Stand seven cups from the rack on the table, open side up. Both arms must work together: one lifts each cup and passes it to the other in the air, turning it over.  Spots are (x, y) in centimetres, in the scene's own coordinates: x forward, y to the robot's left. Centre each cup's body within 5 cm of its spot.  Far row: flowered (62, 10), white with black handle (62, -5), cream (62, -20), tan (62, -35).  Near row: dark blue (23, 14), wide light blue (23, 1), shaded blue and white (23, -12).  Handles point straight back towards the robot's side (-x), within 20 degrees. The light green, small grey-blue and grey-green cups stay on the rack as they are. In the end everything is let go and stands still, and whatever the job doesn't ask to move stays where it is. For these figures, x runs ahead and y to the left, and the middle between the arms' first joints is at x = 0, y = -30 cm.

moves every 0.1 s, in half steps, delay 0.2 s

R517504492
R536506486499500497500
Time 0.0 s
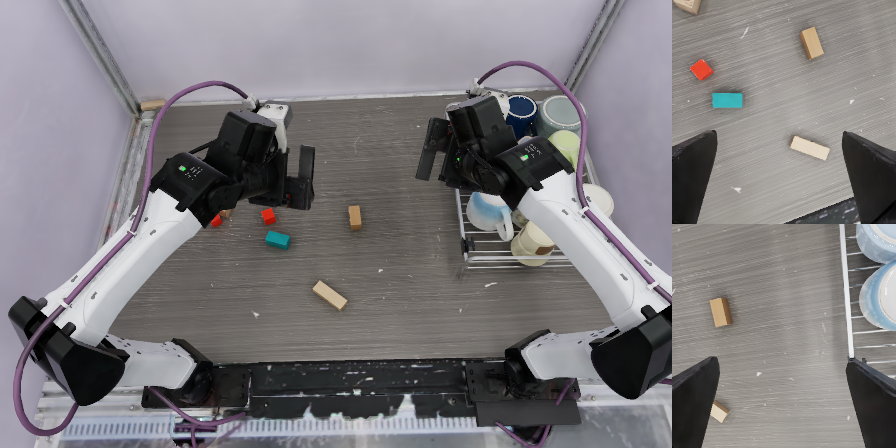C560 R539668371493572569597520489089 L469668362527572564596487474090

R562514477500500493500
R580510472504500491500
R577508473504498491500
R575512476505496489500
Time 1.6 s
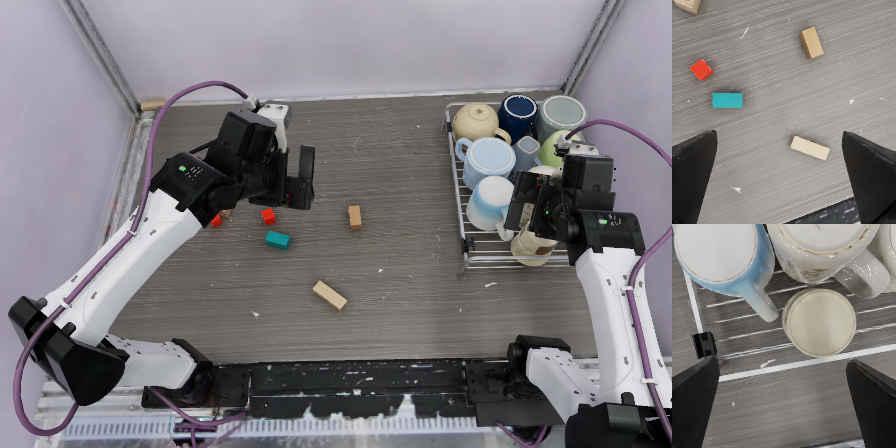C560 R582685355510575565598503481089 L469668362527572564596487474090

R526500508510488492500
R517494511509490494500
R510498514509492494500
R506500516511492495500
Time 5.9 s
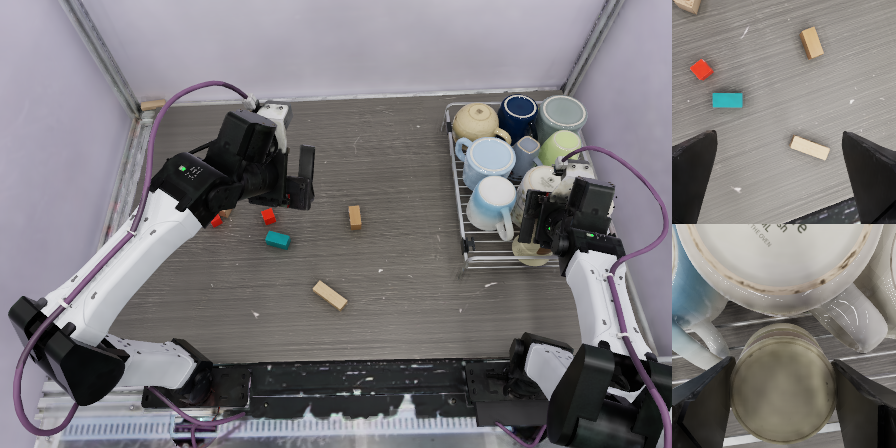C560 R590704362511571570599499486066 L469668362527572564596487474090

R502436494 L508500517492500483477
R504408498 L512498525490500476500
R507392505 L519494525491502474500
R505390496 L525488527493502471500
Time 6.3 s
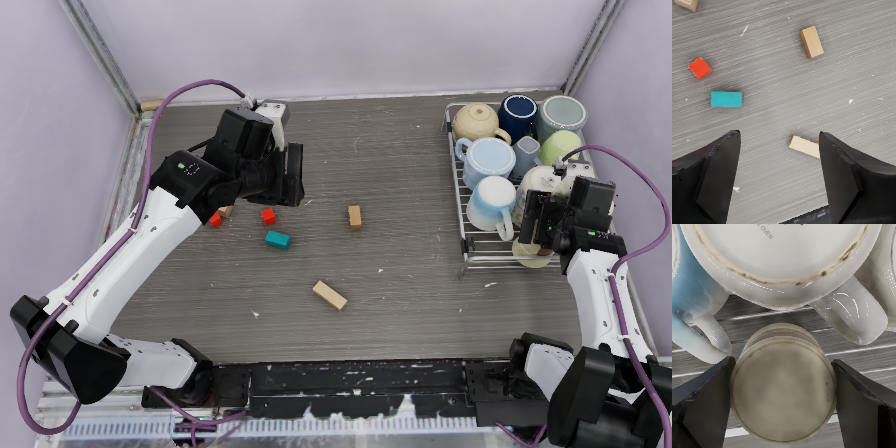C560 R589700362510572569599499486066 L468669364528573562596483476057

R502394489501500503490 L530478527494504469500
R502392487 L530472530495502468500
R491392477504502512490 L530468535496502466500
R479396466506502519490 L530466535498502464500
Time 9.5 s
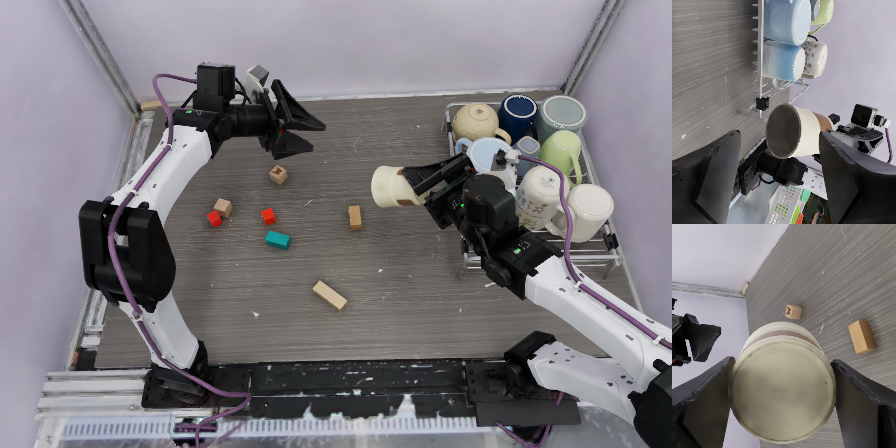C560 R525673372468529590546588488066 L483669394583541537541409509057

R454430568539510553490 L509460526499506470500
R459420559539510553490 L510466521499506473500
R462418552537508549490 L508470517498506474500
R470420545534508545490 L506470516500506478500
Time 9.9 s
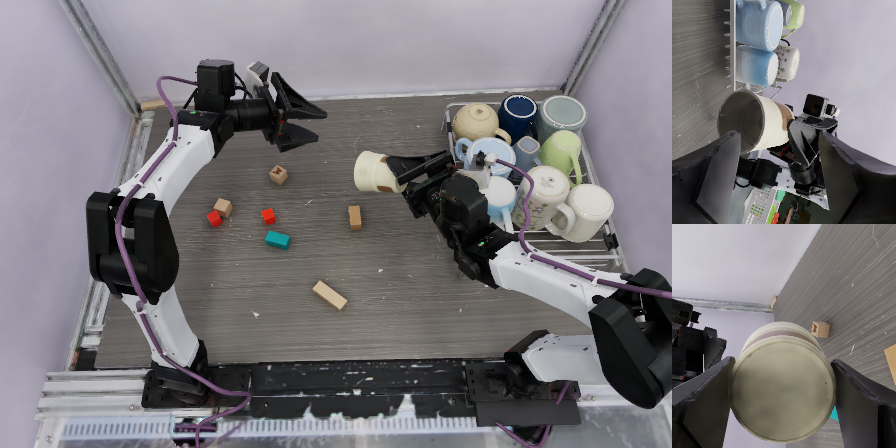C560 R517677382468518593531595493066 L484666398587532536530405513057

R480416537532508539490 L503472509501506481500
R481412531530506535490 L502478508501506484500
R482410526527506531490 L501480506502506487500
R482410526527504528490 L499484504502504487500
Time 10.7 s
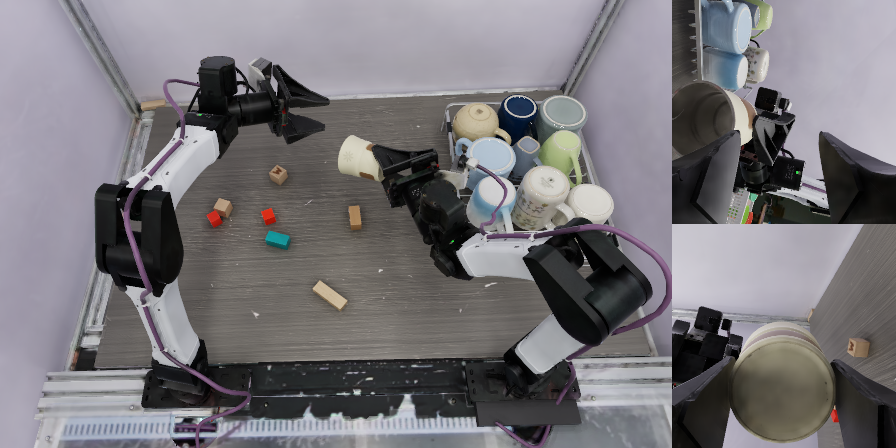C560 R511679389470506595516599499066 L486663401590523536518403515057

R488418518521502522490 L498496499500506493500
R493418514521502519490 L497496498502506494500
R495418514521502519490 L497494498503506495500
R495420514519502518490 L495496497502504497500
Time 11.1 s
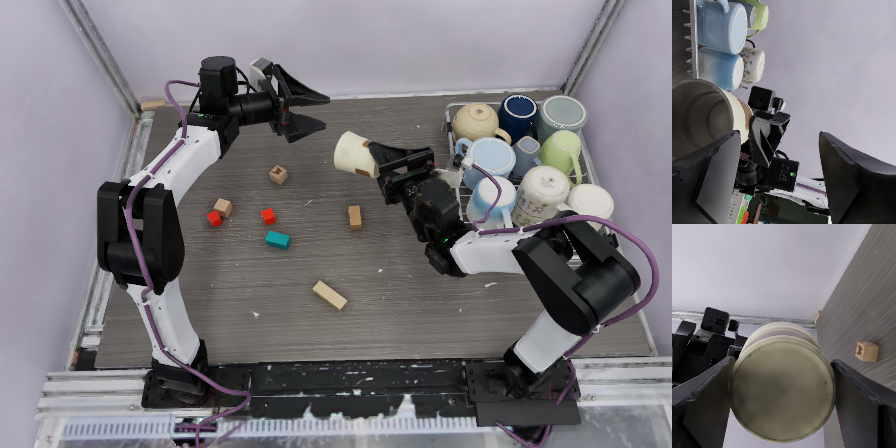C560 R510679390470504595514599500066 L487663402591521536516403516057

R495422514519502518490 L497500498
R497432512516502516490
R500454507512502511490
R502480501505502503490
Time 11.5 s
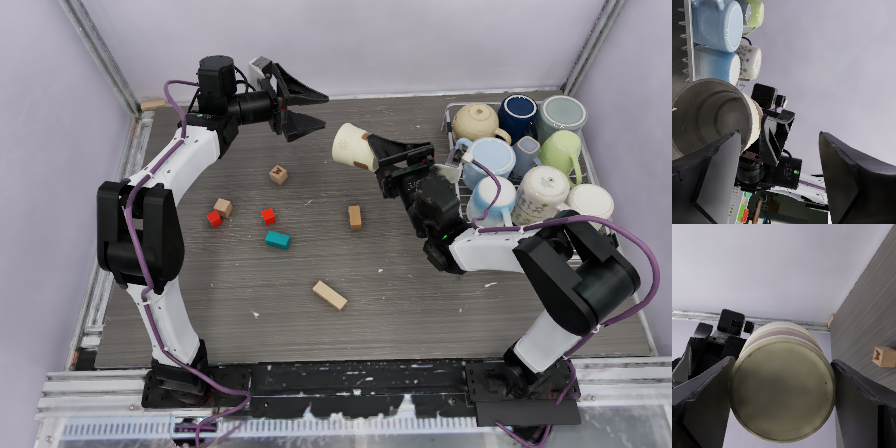C560 R509671391470496595508599506066 L486662402592520535515402515057

R503496499
hold
hold
hold
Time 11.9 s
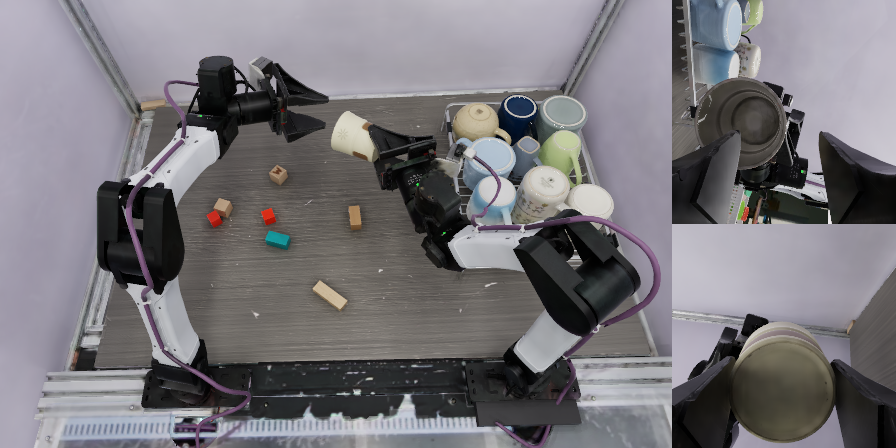C560 R509669392471493596506599509066 L486662401592519534515402515057

L502502497
L505502493500496500500
L512502489
L521496487503492499500
L536484493507492500500
L551476496510494500500
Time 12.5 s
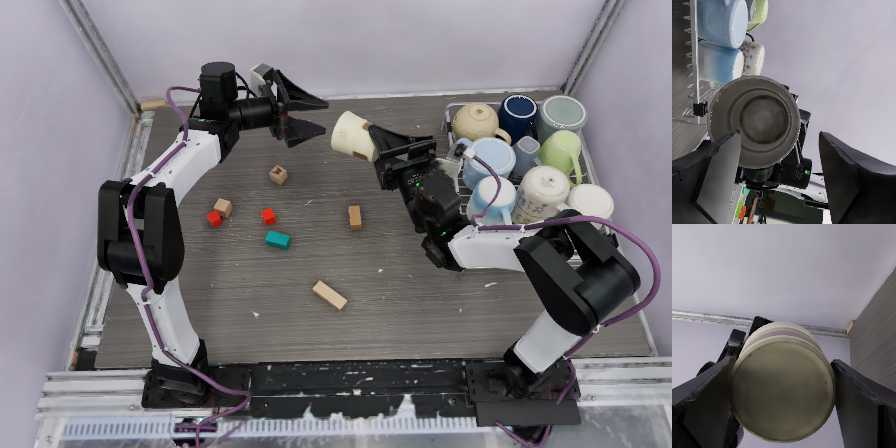C560 R509669392471493596506599509066 L486666401592521534515403519057

L563466497513496499500
L566468499510496500500
L554472506510494500500
L544476510508494498500
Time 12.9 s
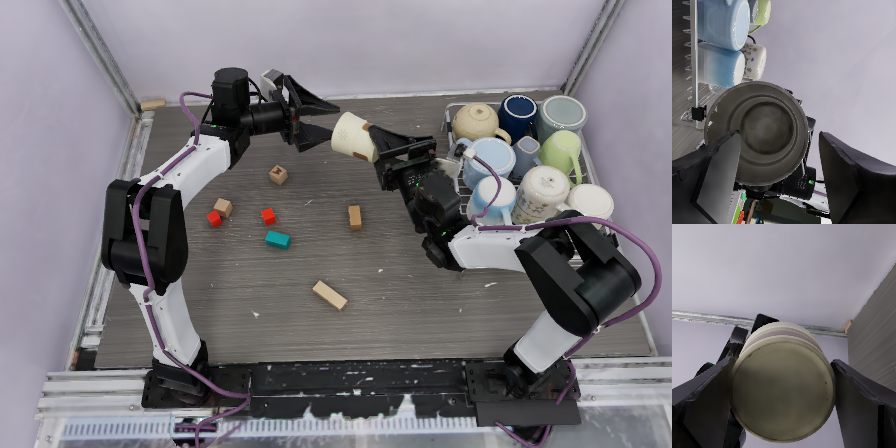C560 R509669392471494596506599508066 L493667399592521535515403519057

L531476514508494498500
L524476514508494498500
L518472512510494500500
L517468511510496500500
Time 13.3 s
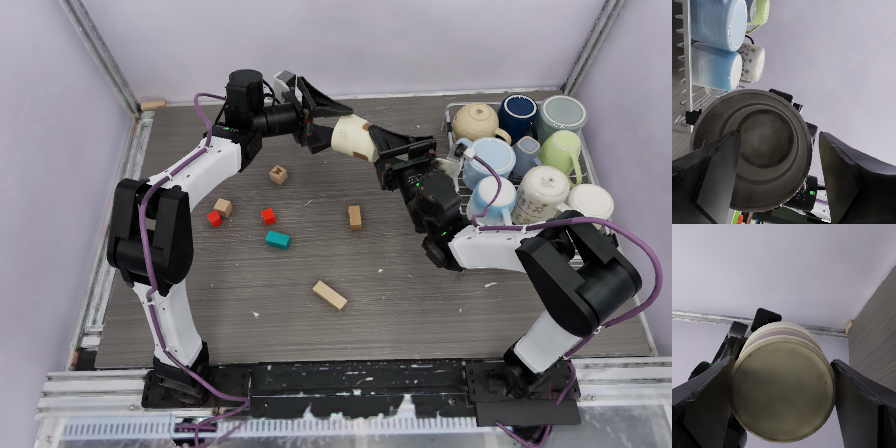C560 R509669392471494596506599508066 L498668399591521535515403520057

L515468510510496500460
L514466507511498498460
L514470507510498500460
R500494500 L513482502507498500481
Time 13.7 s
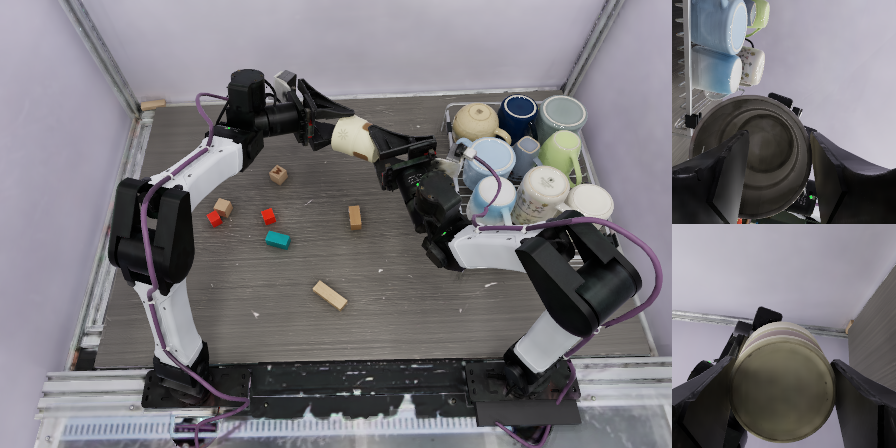C560 R509670392471495596508599507066 L498666400591520537515403518019

R500494500 L508488503504498501488
R500496500 L506494502500498500492
R500496500 L506494499500500500492
L506494499500500500492
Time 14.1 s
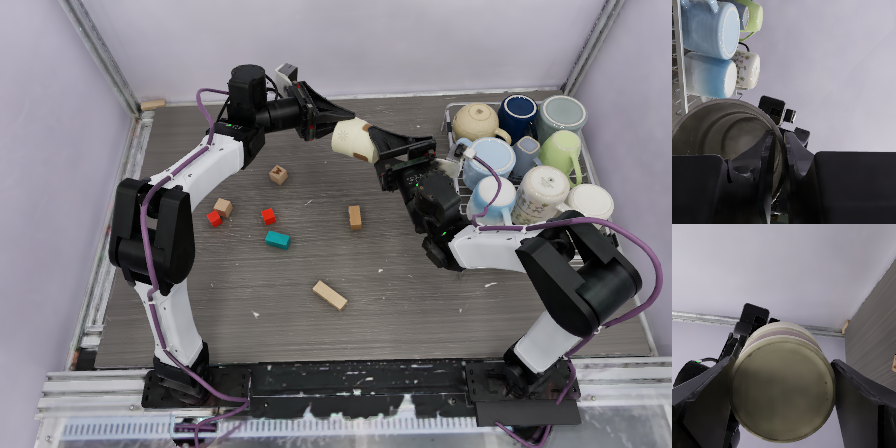C560 R509669392472495596507599508066 L499665401591519537515402515009

R500498500501500503524 L504496498
R498500499501498503524
R498500499501498503523
R497512501 L496496499
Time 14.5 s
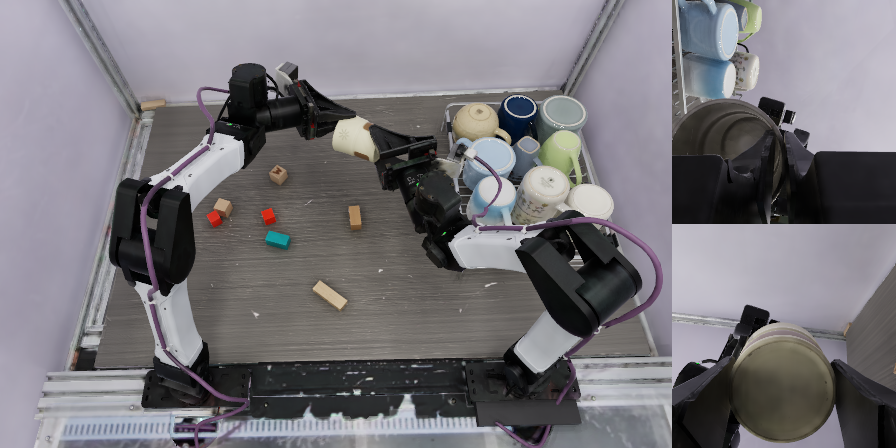C560 R510667392473492596505599510087 L500664401590520538515402515009

R497518501495498497500 L492496502
R497518501495498497500 L492496502
R497518501495498497500 L493496500
R516518491493500495500 L477498509502502501492
R534520482493500493500 L462498517503502502492
R559528475487506484500 L447508532513504513492
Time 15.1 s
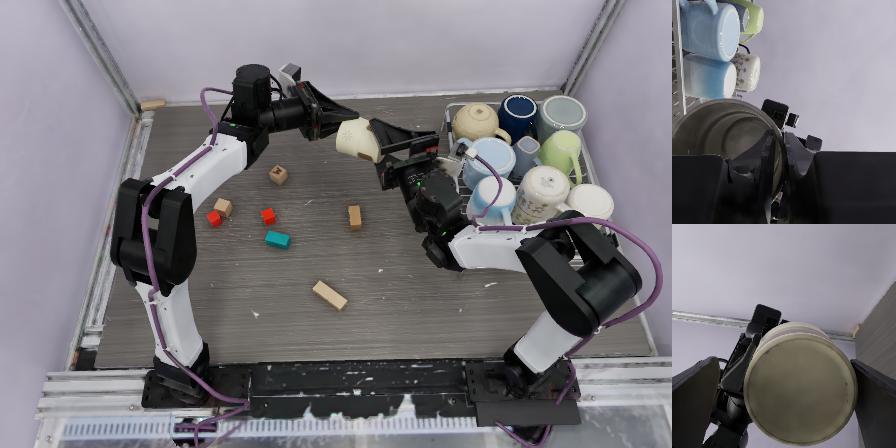C560 R510667392472491596504599511089 L501665401590520538515402516009

R578538471482512473500 L437520542520506524492
R581548480474520463500 L446538543527508535492
R575564486469522453500 L458554537528510544492
R569588491461524444500 L468564529529514549492
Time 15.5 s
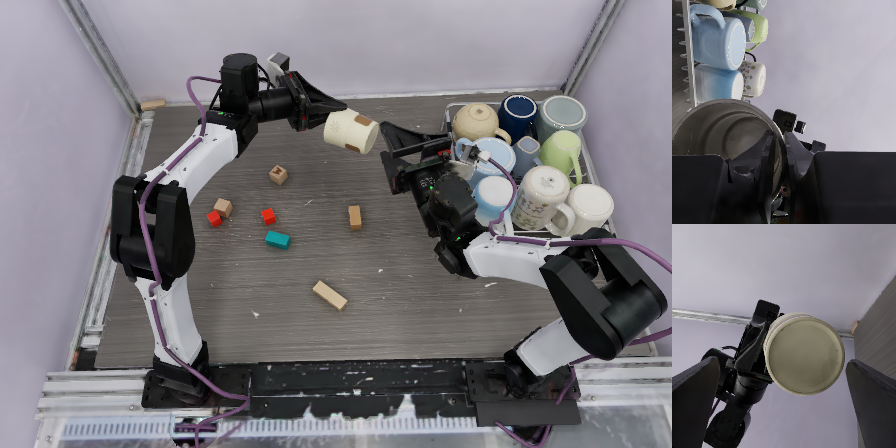C560 R517663387473492596506599510089 L493664408589524540522403509009

R571602495455528438500 L474568528530512552492
R577600497455530435500 L470572533532510553492
R582586498457528435500 L466574535532508553492
R584570497461528437500 L467574538532508553492
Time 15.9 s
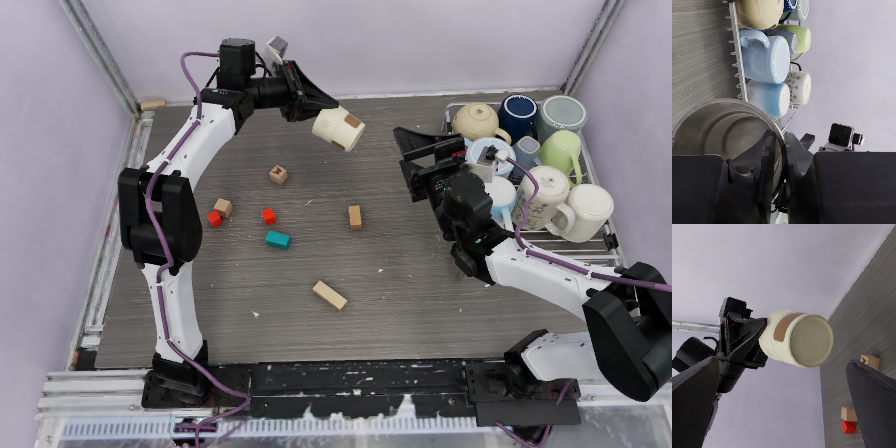C560 R523668384479510597525597496089 L490670413585536539542410493008

R588566495461528437500 L467572541533508554492
R587566489459526436500 L467570541533508554492
R589564486459524436500 L470568540535510555492
R593560484456522436500 L472564541536510554492
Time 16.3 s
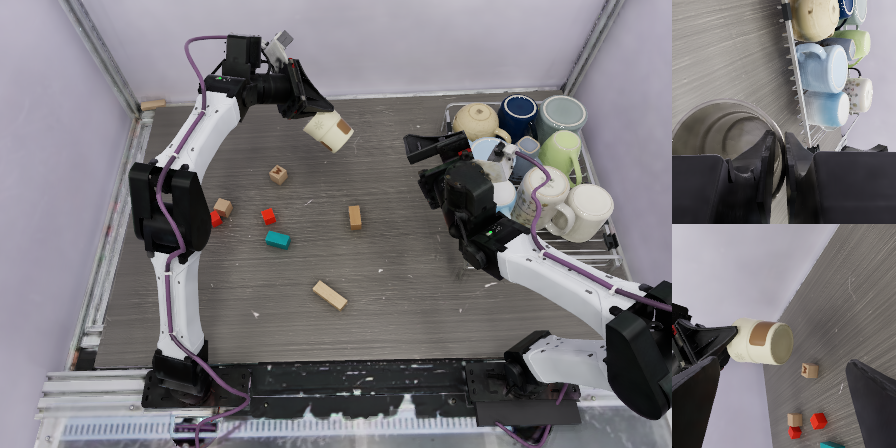C560 R530672384491526596544587480089 L486679420576549543561424479008

R596556480456522436500 L473562542536510554492
R598552477456520436500 L479560541536512554492
R597554474456520436500 L482556544536512554492
R598558473453518434500 L481554545538512555492
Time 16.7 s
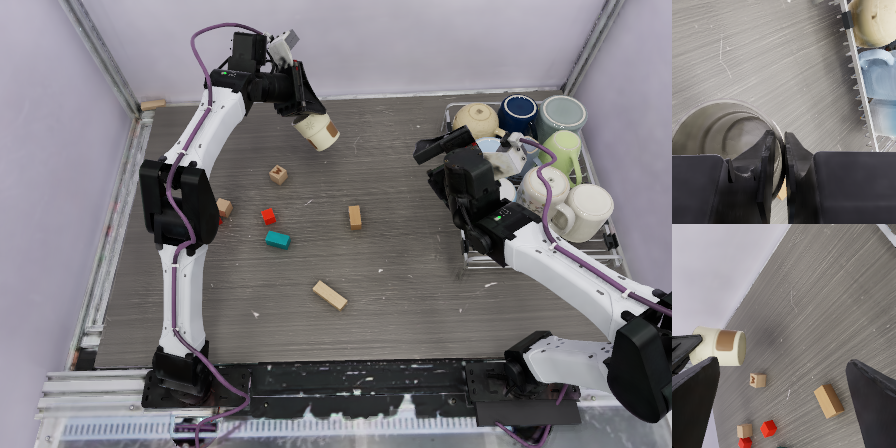C560 R538675384504541591559573465089 L481688427565558549576444466008

R598558473453516434500 L479550549538510555492
R600554471450514435500 L477550552539510556492
R601546469450514435500 L476544556539510556492
R602540468449512436500 L476548554540510554492
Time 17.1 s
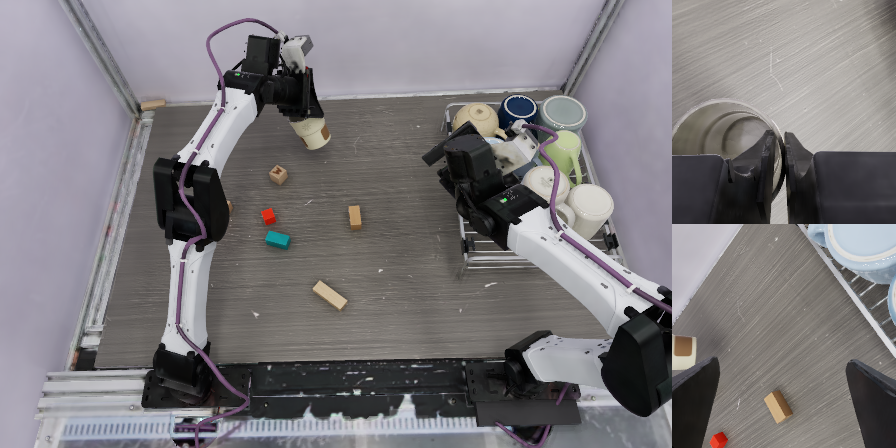C560 R547678382518552583571552452089 L479696433553565554584468456008

R597536467451510437500 L478542553541510550492
R584534465458508447500 L483528542535508538492
R579534469462508452500 L489532531526506530492
R575532471464508456500 L493536522519504522492
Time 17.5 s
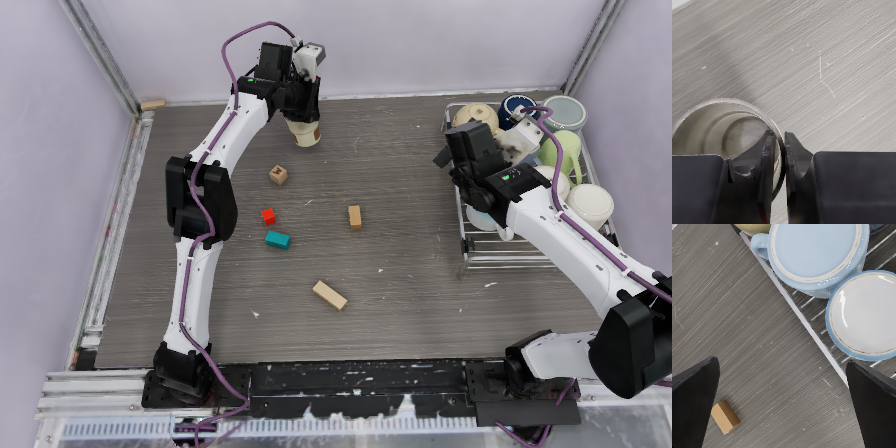C560 R555681381530561573577529444089 L476703438542567561586493449008

R573528477468508459500 L494540515515504517492
R565524479471506461500 L497538512511504515492
R557524481476506467500 L498524511511504512492
R552524484481506470500 L499512512510502510492
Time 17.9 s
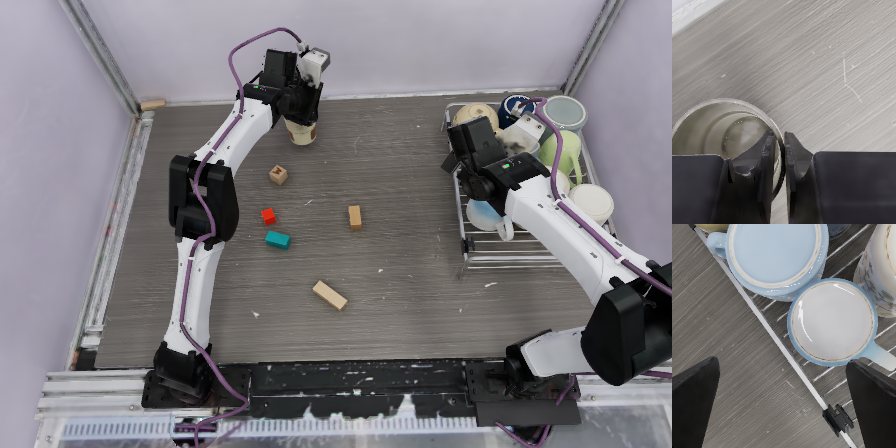C560 R560684380537565566579515441089 L475707440538567564585501448008

R549524488485506473500 L502508508510502507492
R548526489485506473500 L501508506507502507492
R547530491485506475500 L502510504507502507492
R546528490487506477500 L502508504507502507492
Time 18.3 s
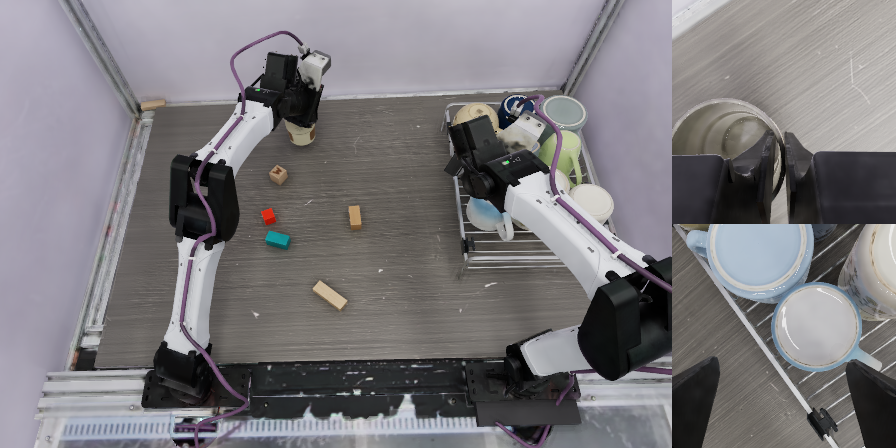C560 R562685380539566564580510441089 L475708441538566565585502448008

R541526489489506478500 L501506503505502506492
R536524486487506479500 L501500503505502503492
R536526483487506479500 L499492504
R536526483487506479500 L498492503
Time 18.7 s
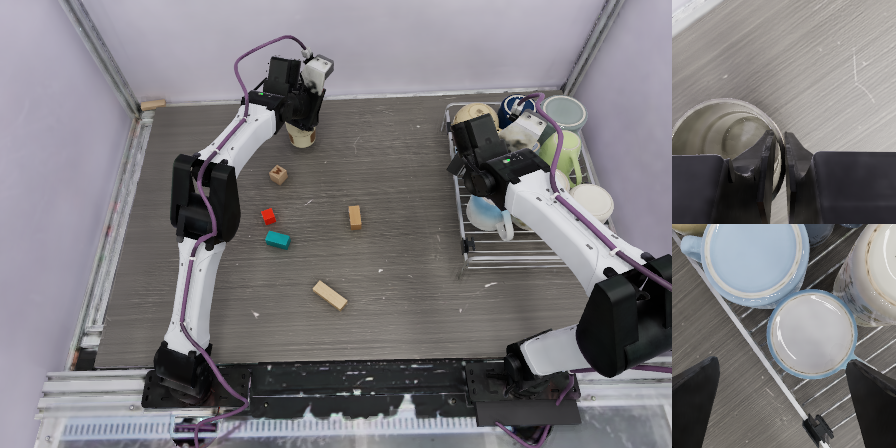C560 R563686381540566564580509441089 L476710441537566565585506447008

R536526483487506479500 L497494501
R533524484488506482500 L497492501
R526516486490506486500 L497490501
R517508490494504491500 L497490501
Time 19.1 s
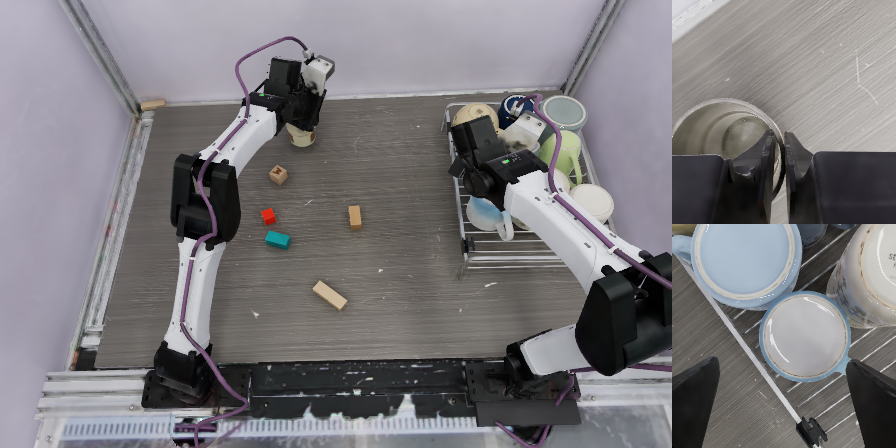C560 R566688380544565562580504440089 L475710441537566566584507447008

R510504492496502495500 L497490501
R505502493 L497490501
R501502496 L498490499
L500492500
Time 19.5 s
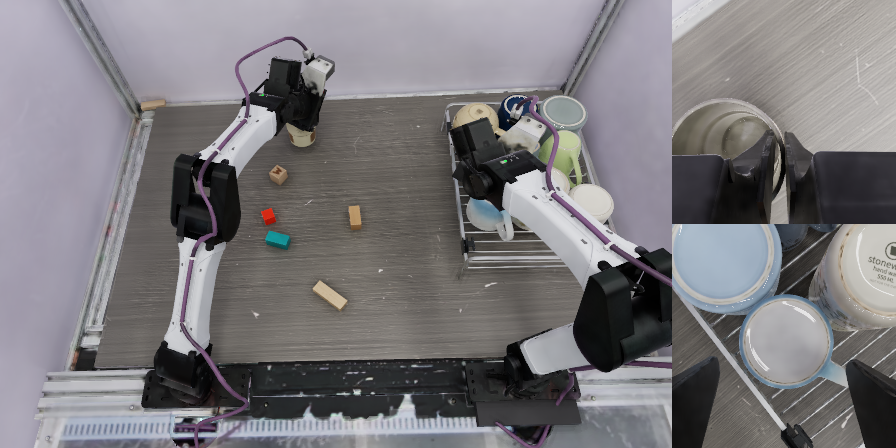C560 R568689379548565559579499438089 L475710441537566566584507447008

L500490500
L500492500
L501492498
L501492498
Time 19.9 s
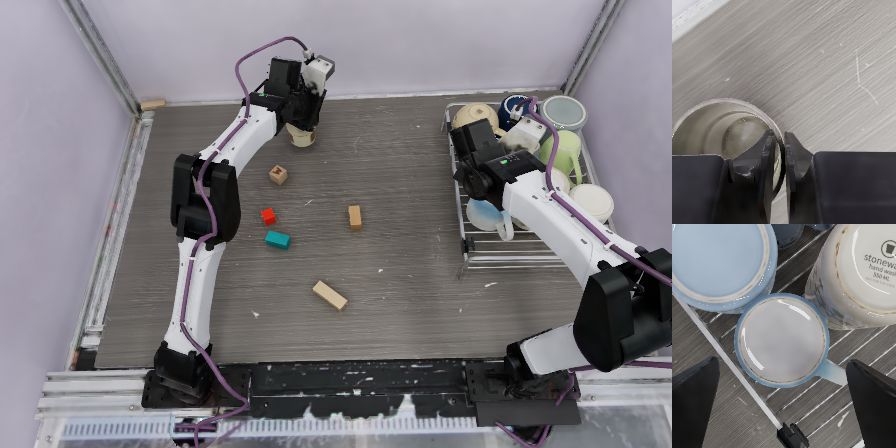C560 R568689379548565559579498438089 L475710441537566566584507447008

L501492498
L501492498
L501492498
L501492498
L500494500
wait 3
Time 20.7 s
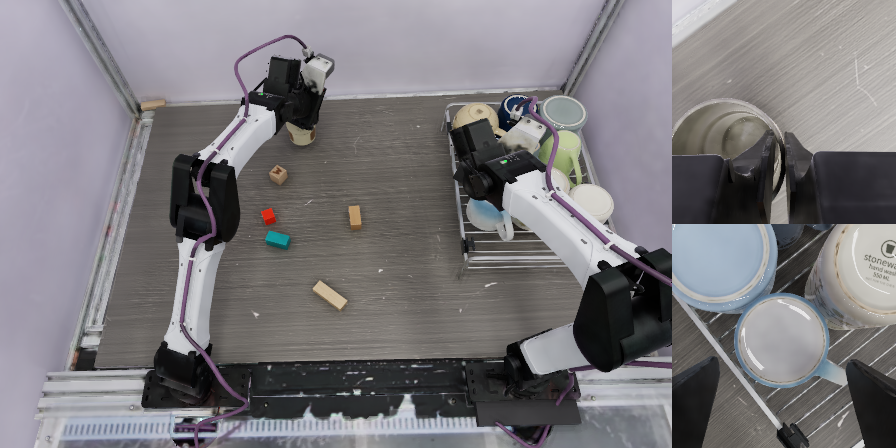C560 R568689379548565559579498438089 L476708441537565567584507447008

hold
R501508506500506500500 L501508498499500497492
R504516508500512500500 L501512498501500496492
R510532514500510500500 L501520498
R514544519500508500500 L504524498
R520548524503506499500 L505522503
R518548527504504501500 L504518505503500495492
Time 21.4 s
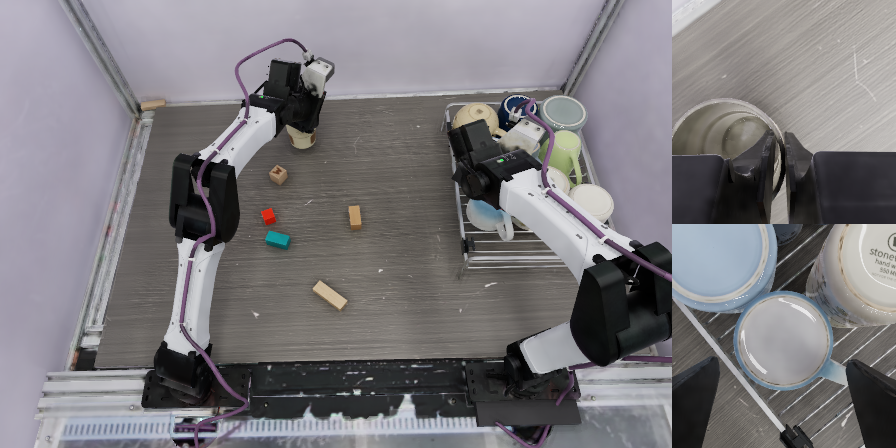C560 R569693379549566556577497436089 L475712440537566565584506446008

R511538530506502499500 L504510508505500496492
R508532527 L504510508505500496492
R504522522 L504510505
R504514519 L502510504
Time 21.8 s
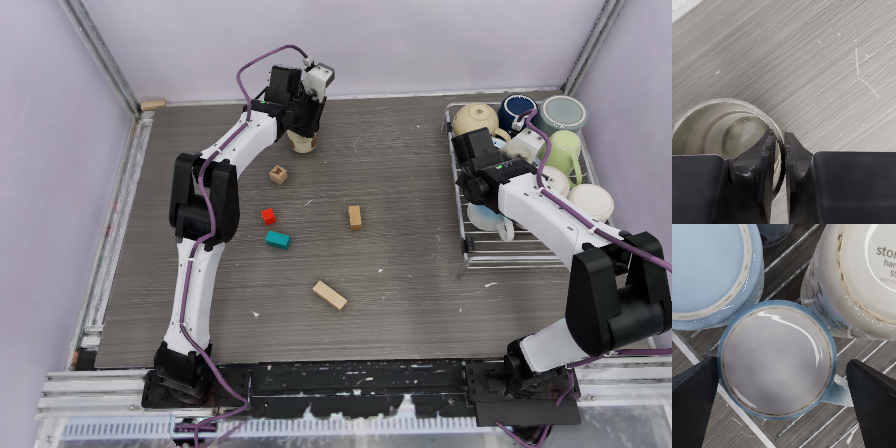C560 R571700381551566555575498434089 L476714440538565566584506446008

R502506516 L502508504
R501504513 L502504504
R500506510 L502504504
R500506507 L503504502
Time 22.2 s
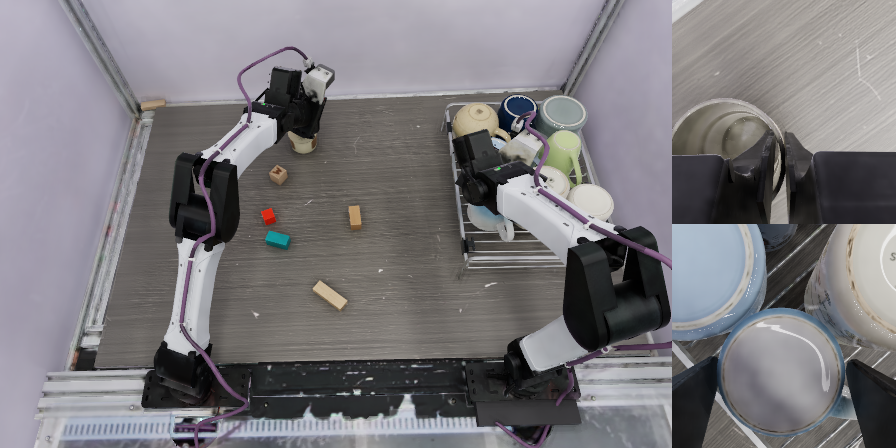C560 R572701382551565556575499434089 L476715440538565566584506446008

R500506507500498500460 L502504501501500498534
R501506506500498500460 L502504501501500498534
R499504504500498500460 L501504498498500499530
R501504503499500502460 L499510494
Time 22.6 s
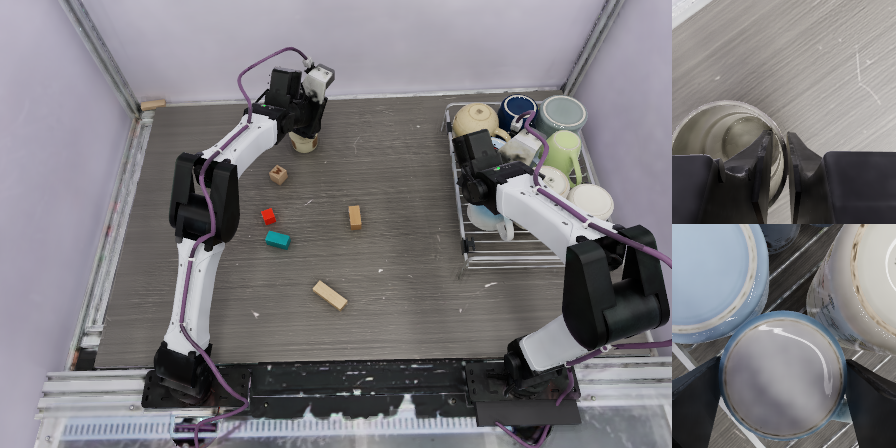C560 R572701383551565557575499434082 L476714441539563568584506446039

R499504502499500502460 L497516491493500500500
R499504502 L497516491493500503500
R499504502 L496516492493500503500
R498482496 L491502484493500503500
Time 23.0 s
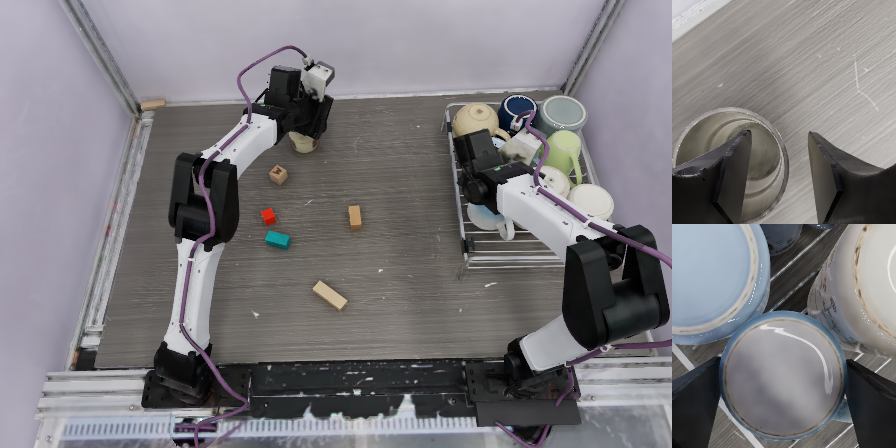C560 R572701383551565557575498434082 L477713441539562568584506446042

R495460489 L487488479
R496422481 L479452464496498499500
R496384473 L472416452498498496500
R489360470501500513490 L468398444496494485500
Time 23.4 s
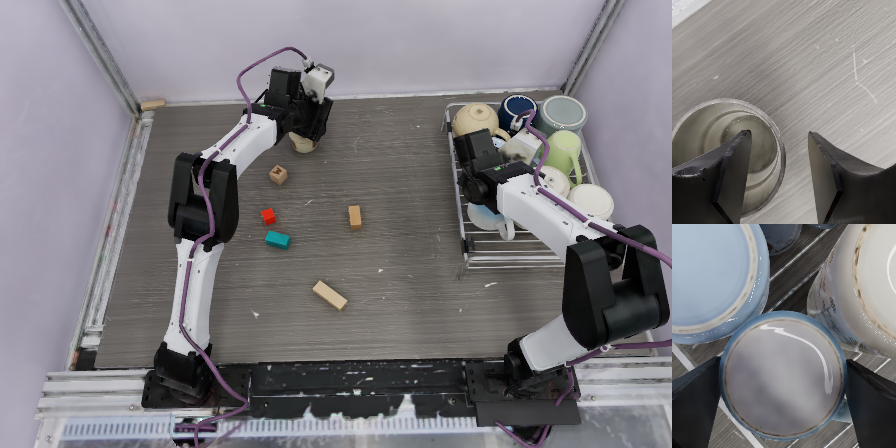C560 R572701382551566555576496435082 L476714439539564566584505446042

R483346469506500523490 L466398443493490471500
R468366461503500538490 L470428438485486461500
R458394455497500547490 L476464433477484455500
R443426452492500555490 L490486430475484451500
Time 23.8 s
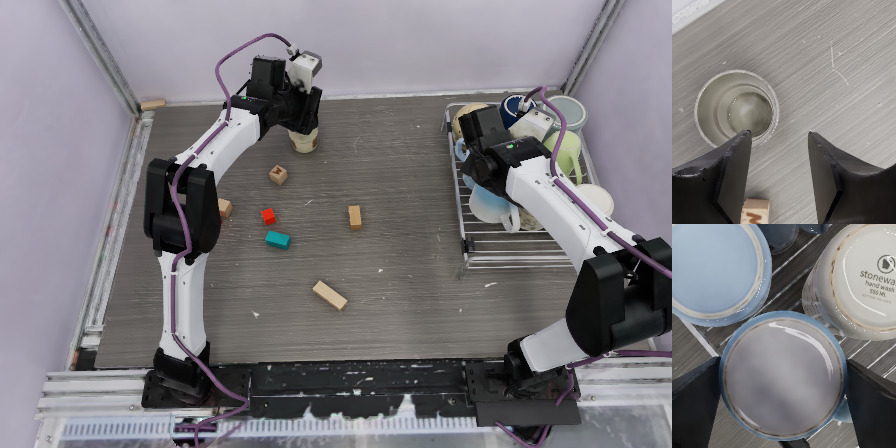C560 R569684381544571555577501436082 L471695430543560567586496449042

R432442454489500558490 L499486431477484448500
R419452462490500561490 L505478433481482446508
R411454471492500562490 L504466437485482444508
R407460480492500562490 L503460442488480443506
